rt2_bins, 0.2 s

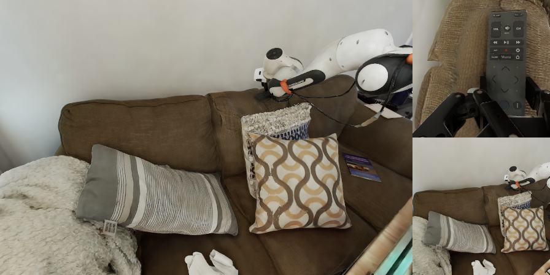R 873 -232 542, 36 -54 -76, -92 -8 -39, 47. Camera 144 674 947, 69 -45 -57, -51 -86 5

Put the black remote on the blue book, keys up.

0 123 128 142 128 128 128 233
